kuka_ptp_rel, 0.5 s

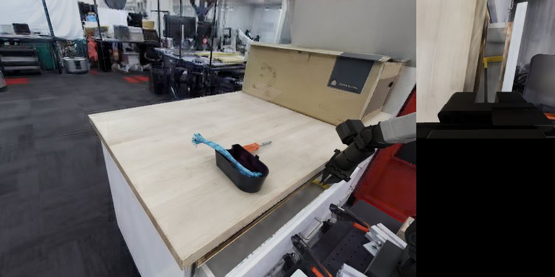R joints -29 88 44 -20 5 51, 284 -133 -55, 35 -29 -89, -93 -20 -30, 6. Camera 98 558 393, 69 -55 -48, -59 -80 8

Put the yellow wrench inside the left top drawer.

PTP_REL {A1 2.67, A2 -0.88, A3 -4.11, A4 4.09, A5 2.84, A6 3.92}
GRIP(0.0)
